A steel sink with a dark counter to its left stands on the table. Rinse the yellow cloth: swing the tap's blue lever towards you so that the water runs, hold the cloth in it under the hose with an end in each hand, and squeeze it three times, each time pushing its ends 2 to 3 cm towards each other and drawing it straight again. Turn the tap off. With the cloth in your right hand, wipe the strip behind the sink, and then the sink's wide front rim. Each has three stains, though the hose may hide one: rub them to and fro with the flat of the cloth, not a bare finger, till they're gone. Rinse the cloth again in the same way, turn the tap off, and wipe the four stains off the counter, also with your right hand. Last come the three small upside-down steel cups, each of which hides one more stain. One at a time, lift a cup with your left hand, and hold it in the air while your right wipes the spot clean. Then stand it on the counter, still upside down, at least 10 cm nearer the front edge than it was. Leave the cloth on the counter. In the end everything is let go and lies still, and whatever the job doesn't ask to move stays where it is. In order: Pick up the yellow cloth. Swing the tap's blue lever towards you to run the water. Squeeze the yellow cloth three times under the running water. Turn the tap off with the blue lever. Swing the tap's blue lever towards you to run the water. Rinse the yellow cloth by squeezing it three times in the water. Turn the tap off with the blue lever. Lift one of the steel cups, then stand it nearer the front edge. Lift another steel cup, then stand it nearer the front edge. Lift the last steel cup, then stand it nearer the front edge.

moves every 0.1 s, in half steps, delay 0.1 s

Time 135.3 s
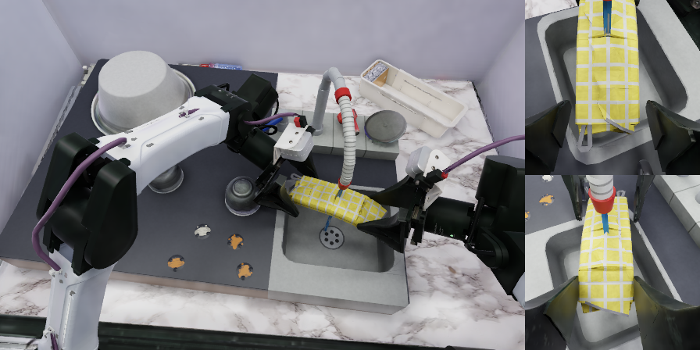C559 R547631313416532543545500589057 L524641325582536455454494411081

L500486500508498500500
L498500500504498502460
L498510502500498504460
L498514504498500504460
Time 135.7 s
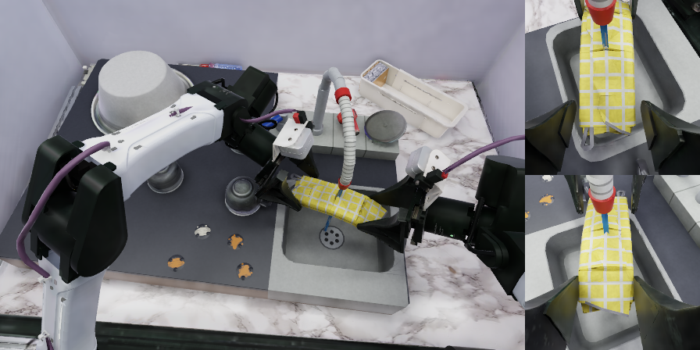C559 R547631313416532543545500589057 L524636325583537458455500411063

L498512502498500502460
L498510502498500502460
L498510502498500502460
R504504498493500488490 L498506500503500512490
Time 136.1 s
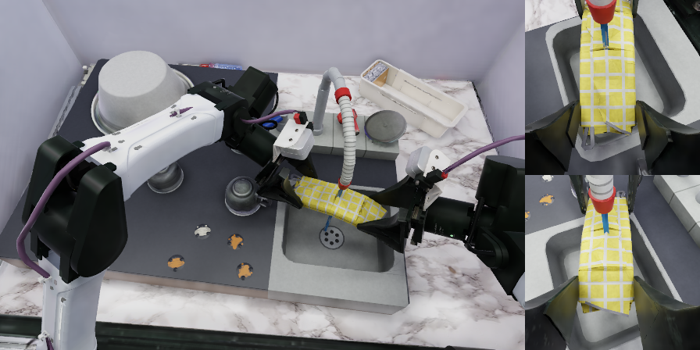C559 R547631313415532543545500589057 L524636325583538458455500411058

R506510496487500475490 L500504500507500520490
R508512496482500465490 L498500502511500527490
R510508500480500459490 L496500506515500529490
R510508498484500469490 L496506504511500523490
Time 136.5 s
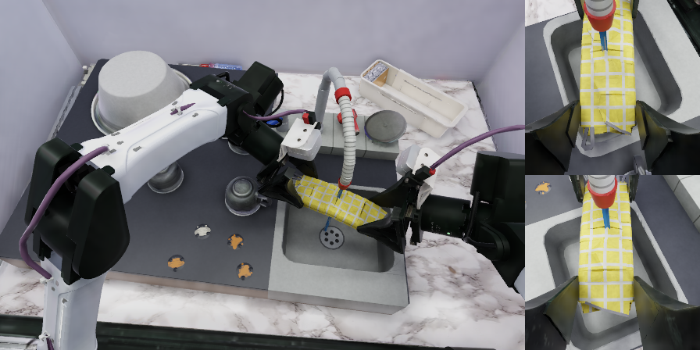C559 R547632313419542541545500589057 L524635324579546459455499411058

R510510496487500479490 L494514504505500516490
R504504498498500496490 L500518502498500502490
R496494506504500508490 L506520500494500494490
R491488512513500517490 L510518500491500486490
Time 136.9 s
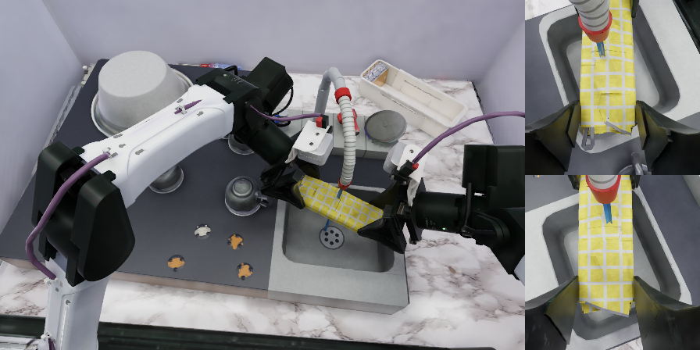C559 R547634312423552538545502589057 L525634323576552460454499411058

R491488510513500517490 L510514500491500486490
R483478513517498525490 L516502497489500479490
R481466517522498533490 L524490497489500471490
R479464517522498535490 L524486495486502469490
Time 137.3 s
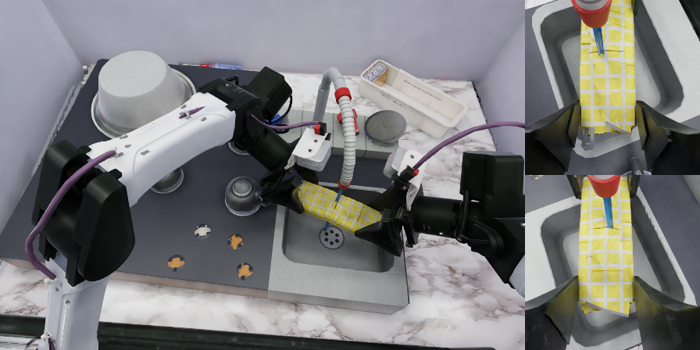C559 R546636312421547540546502589057 L525639323576551460455497411058

R481464515517496529490 L522474495491502470490
R485458515517494521490 L522460497495504472490
R487460511515492515490 L518460497497504476490
R488470505511492511490 L516460493497506478490
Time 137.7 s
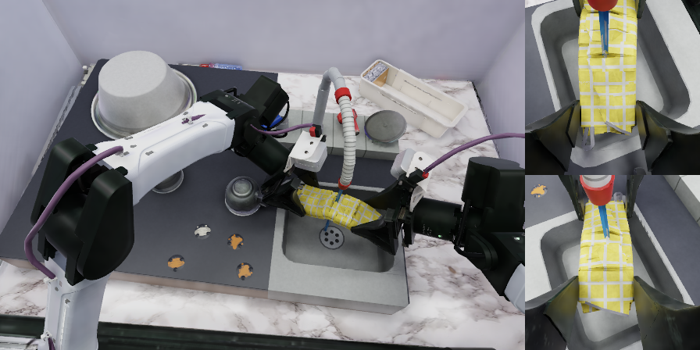C559 R545635314418538543548502588057 L525642323579546460457495410058

R488474503508492510490 L514462491497506480490
R488476501506492510490 L512464491497506482490
R490480498506492508490 L510470492497504486490
R492484498504494508490 L508476492500504490490
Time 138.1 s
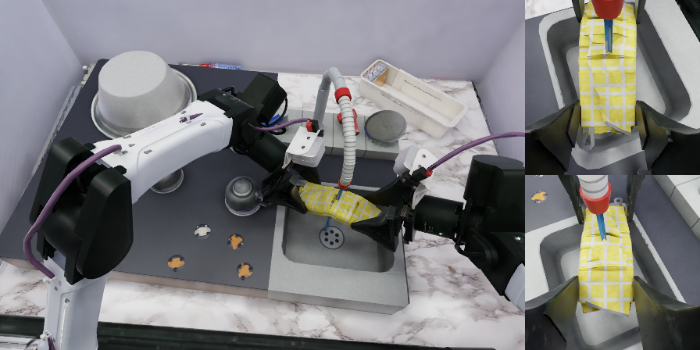C559 R545633315417535544547501588057 L526640324581542459456497410058

R494488498504496504490 L506482492500502494490
R496492498 L504490494
R498496498 L504496496
L504500496
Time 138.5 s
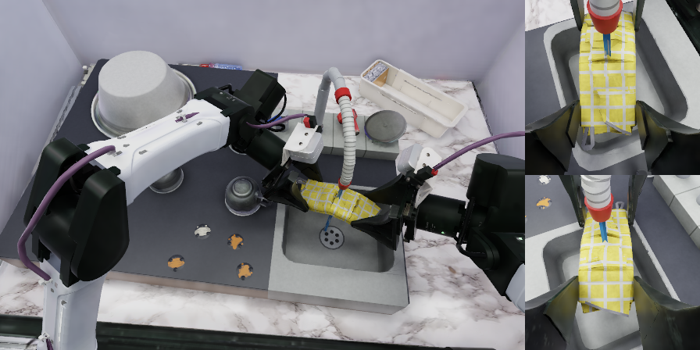C559 R545632315416532543546500589057 L527637324582539459456498410058

L504500496
L504500496
L504500496
R506504496493498488490 L496500500504502508490
R514508491487498475490 L488498505509502518490
R521512487480500463490 L482494509513502525490
R527518489478500453490 L477498515518502533490
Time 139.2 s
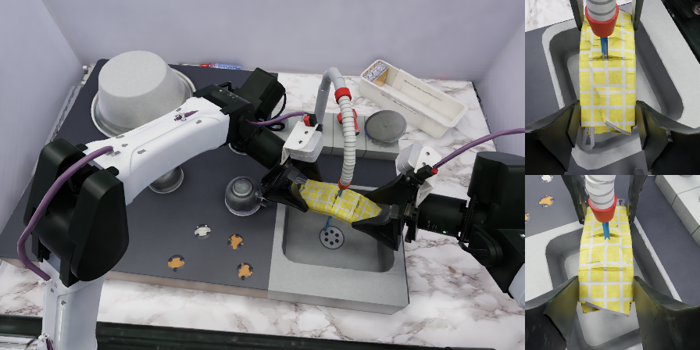C559 R545631314416534542545501589057 L526636323582539458456497410058

R527532485478502461490 L477522511514500533490
R523538483480504469490 L478544507509500530490
R519536483485504479490 L480560507503498528490
R516526491489504483490 L483560511503498524490
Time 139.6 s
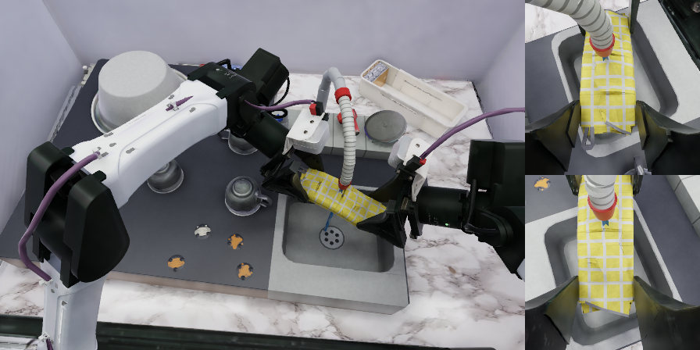C559 R546631313421547539544500590057 L526629323580545459454501411058

R516518497493504486490 L483558515503496522490
R508512502500504496490 L489558513501498514490
R500506506504502506490 L496554510498498508490
R493500510509502514490 L502546506496498500490
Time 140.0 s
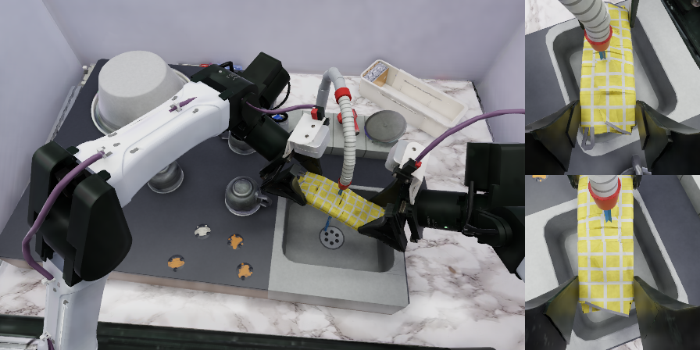C559 R547632312422550538544501590057 L525631323578547459454499411058

R492500508509502516490 L502534506
R491496510511502523490 L506526502494496492490
R487488511515502529490 L512514499491498484490
R484486509516500531490 L514510497489498483490
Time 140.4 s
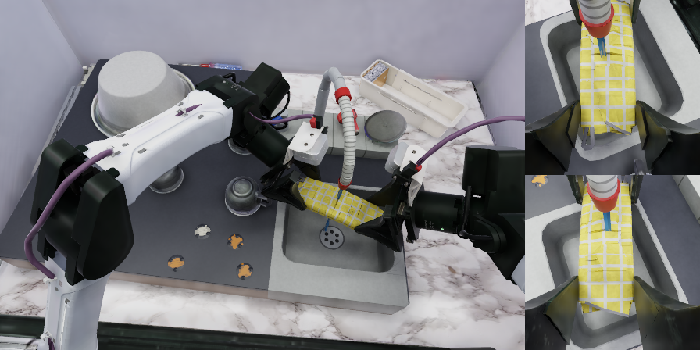C559 R545634313420545539544500590057 L525637323578546458454498411058

R488482509513500525490 L512492501493498482490
R491478510511500517490 L510480504495498486490
R494482506509498512490 L506478504497498488490
R496488502506498510490 L504478500498498492490
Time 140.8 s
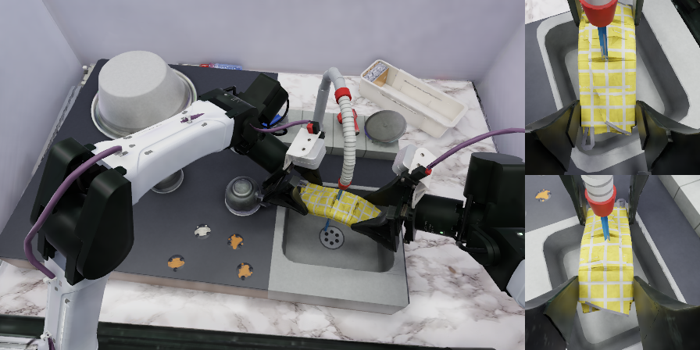C559 R545633314417537542546501589057 L527640323580542458454498411058

R496490500506498508490 L502482498498500494490
R496490500506498508490 L500482496498500494490
R494490500506498508490 L500482496
R496490500504498506490 L500484496
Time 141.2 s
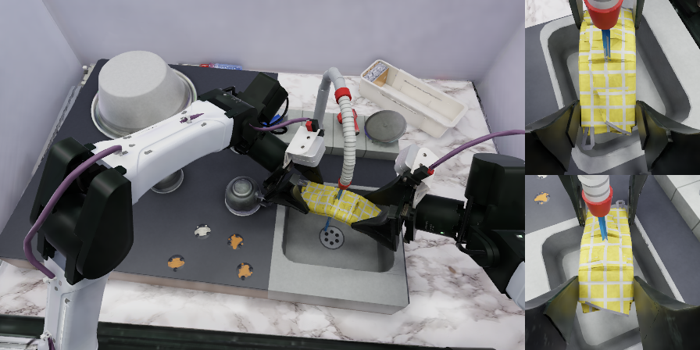C559 R545633314417535543546501589057 L527639323581540458455498411058

R496490500 L502486498
R496492500 L502490498
R498496500 L504496498
L504498498
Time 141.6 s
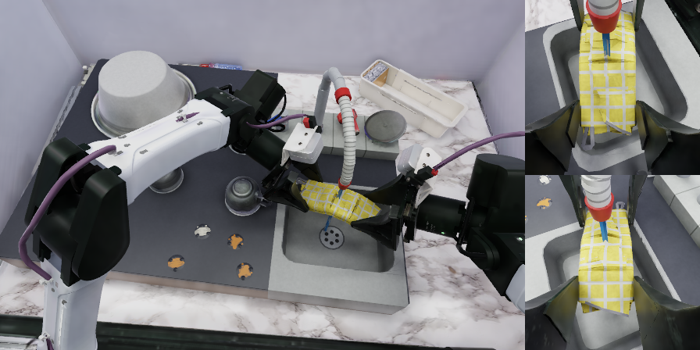C559 R545632315416532543546501589057 L527637324582539458455498410058

L504500498
L504500498
R506504496493498486490 L496498500504502508490
R514508491489498475490 L490496504509502518490
R521512489482498463490 L482494509513500525490
R527520487478500453490 L477498515518500533490
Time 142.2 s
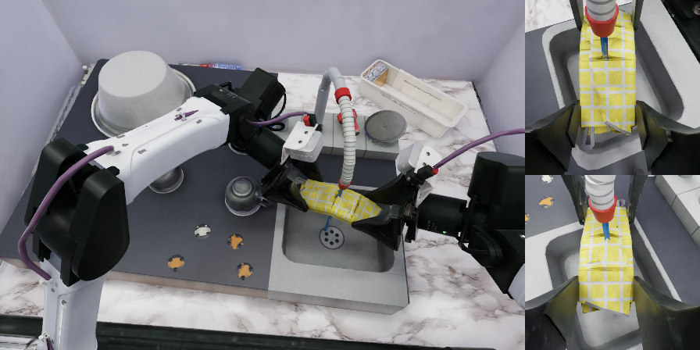C559 R545630314416534542545500589057 L526635323582540458455498411058

R527536485474504457490 L477518511516500531490
R525544481476506465490 L480532507509500528490
R523542483481506475490 L484544505507500524490
R521532489485506479490 L486544509505500520490
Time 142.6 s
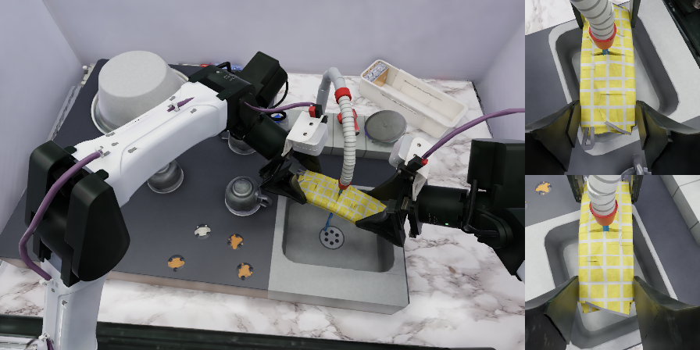C559 R545630314420544539543499590057 L525630324579546460455500411058

R520526493489504483490 L489540513507500518490
R512520499494504492490 L495542510502500510490
R504514504500504502490 L502540508500500504490
R498506506504506510490 L508538504496498496490
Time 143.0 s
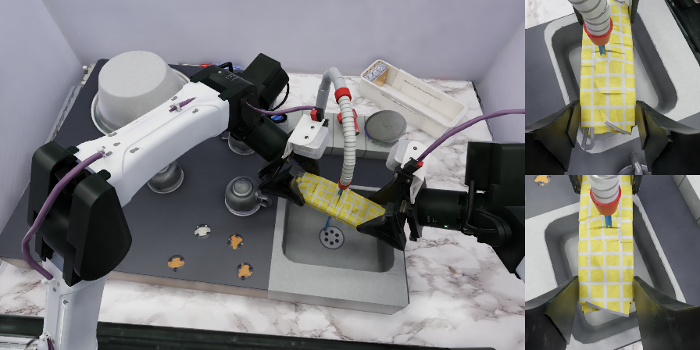C559 R546632313421548538543500590057 L524632324578548460454499411058

R498506504505504512490 L508534502496498496490
R494504502505504520490 L510528498492498490490
R490496504509504526490 L516510495489500483490
R488496503509504528490 L518504493489500479490
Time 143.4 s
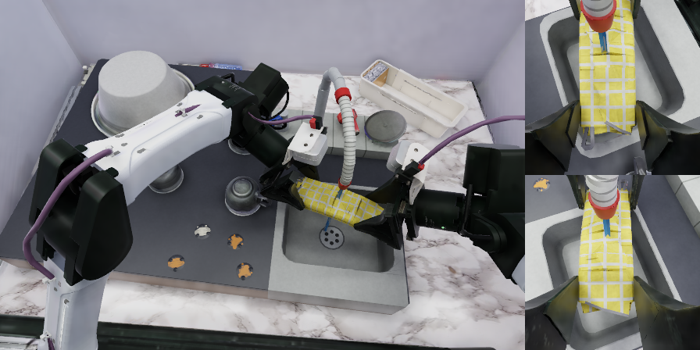C559 R545632314419543540543499590057 L525637324578547460455498411058

R490494502507502522490 L516496495491500480490
R494490502505502516490 L512488499493500484490
R496490502502500510490 L510480500497500488490
R496490502502500508490 L504482498496500492490
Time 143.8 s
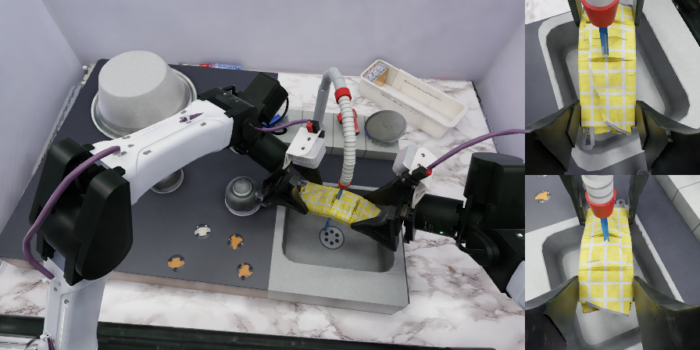C559 R545633314417536543546500589057 L527639323581542458455498411058

R496492498502498508490 L502484496496500494490
R496492498502498508490 L502486496496500494490
R496494498504498506490 L502486496496500494490
R496494498 L502490494
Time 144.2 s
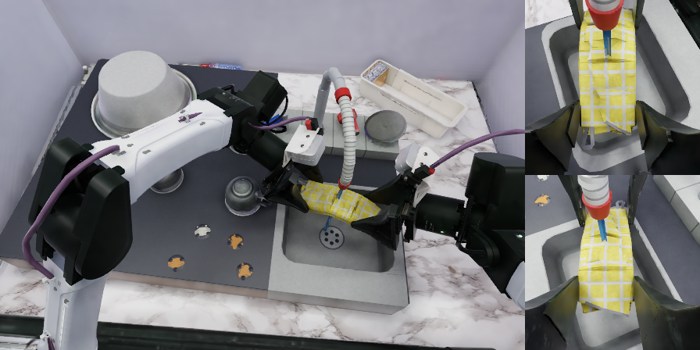C559 R545632315417534543546501589057 L527638324582540458455498411058

R496494496 L502490494
R498494498 L502492496
R498496498 L504494496
L504496496
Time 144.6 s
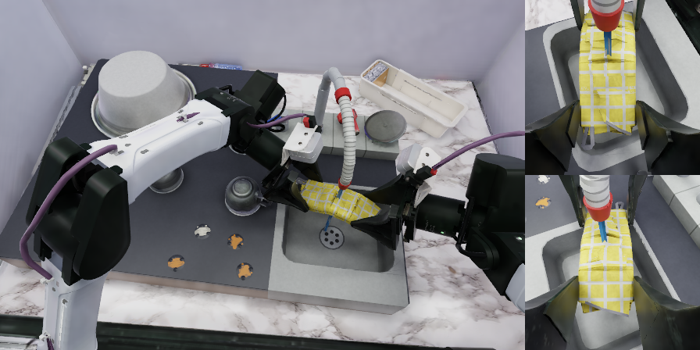C559 R545632315416533544546501589057 L527638324582538458456497410058

L504496496
R506502494493498488490 L496494498506502508490
R513506489489498475490 L488494503511502517490
R521510487482498463490 L480490507515502525490
R529518485476500453490 L477492513520502533490
R527536483474504459490 L479510511517500529490
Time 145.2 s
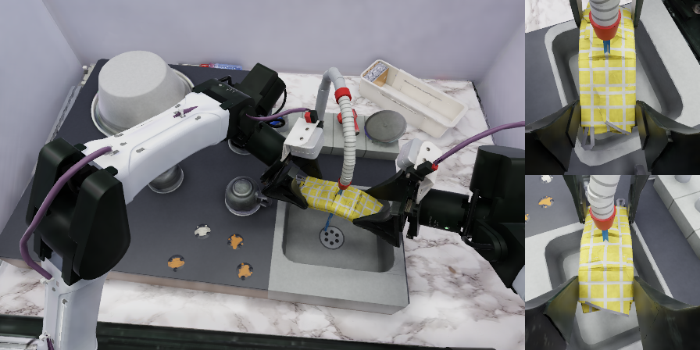C559 R545629315416535542544498590057 L526635324581540458455497411058

R527548479474506467490 L482528505509500526490
R523546479479506475490 L484544501505500522490
R521536485483506479490 L486540505505500518490
R518524491492506494490 L490540508502500508490
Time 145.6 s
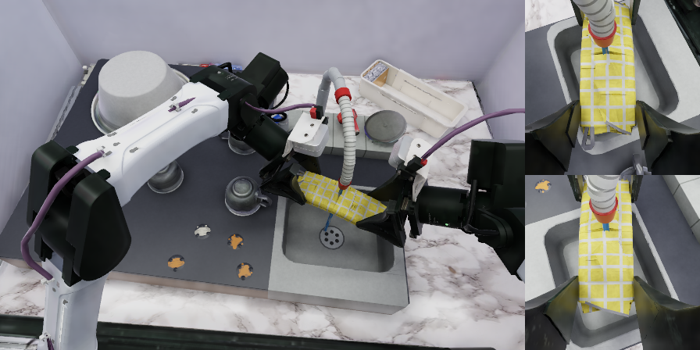C559 R546630314420546539543499590057 L525631324579547460455499411058

R514516493500504508490 L490542508498500498490
R512510495507504522490 L492544506491500488490
R508504494512504531490 L494540506489500481490
R506498500509504524490 L498518508491500480518
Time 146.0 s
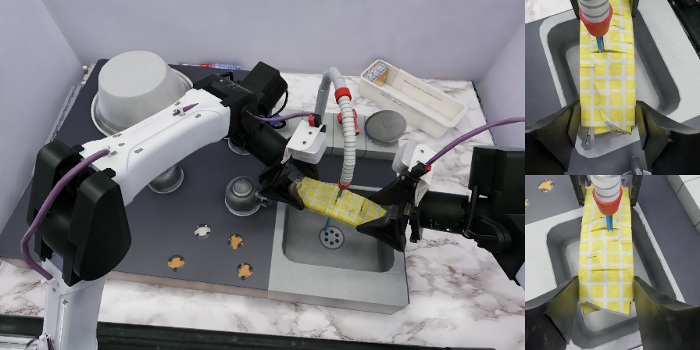C559 R546632312417541539543500590057 L524636323579546458454497411058

R504492504509504514490 L499504512495500484518
R504494506502504506490 L501494512498498490517
R508506502496506502490 L495502512
R510516498492508498490 L491508512
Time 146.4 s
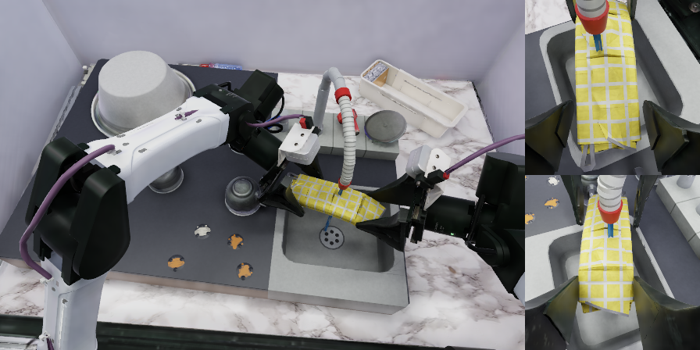C559 R546629313414530541542497591057 L526636323582537456453499412074

R512522495490508498490 L489510511498496504500
R512522495490508496490 L487510511498496504500
R510518498492506496490 L485502513498496504500
R506512498494506496490 L483496511
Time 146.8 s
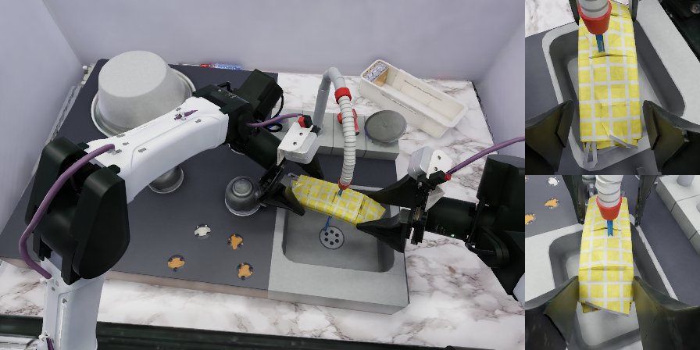C559 R546630313414529541543499590057 L525636323582537456453500412074

R504510498494504496490 L477476515498496506500
R504508498494504496490 L473458519500494504500
R502506500 L471450529504486506500
L468458536504478508500
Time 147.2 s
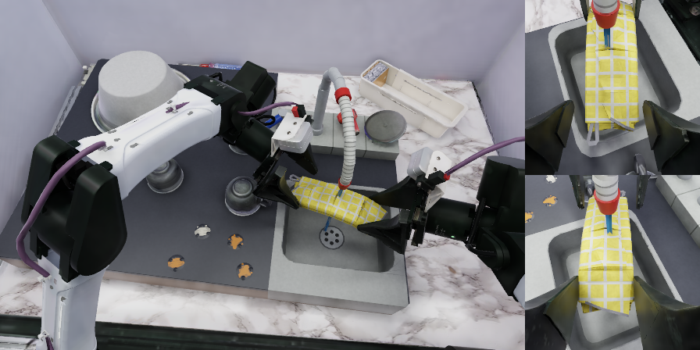C559 R547631312415531542544500590057 L522633326583537459456498410074

L470470538505468512495
L474470543509460514495
R498496502 L479476553513452515493
R500496502 L481480567515446515500
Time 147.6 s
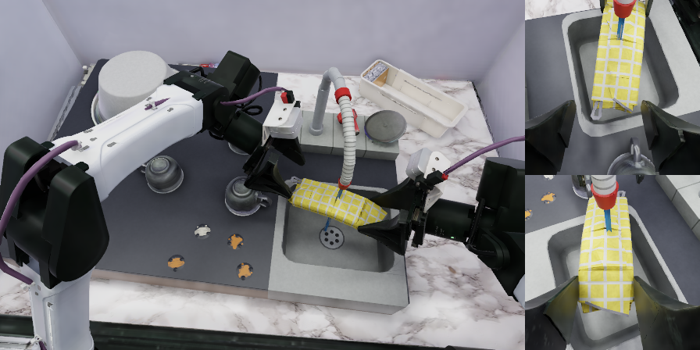C559 R547631312416533542545501589057 L518630329586539468468494405070

R500496504 L482484575515440515495
R500496502 L480484581515438515500
R498496502 L480480585517436515495
R498496502 L478476587517434515500
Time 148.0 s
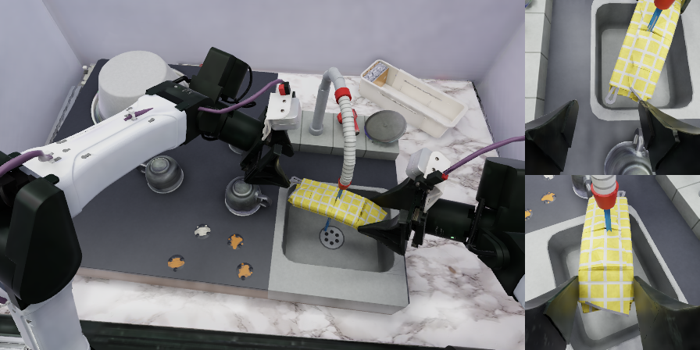C559 R547632312416533542545501589057 L515631335588546489491494401064

R500496502 L476476585517434515494
R500496502 L474476583517432515500
R500494502 L472476583517432515494
R498494502 L474474581519432517500
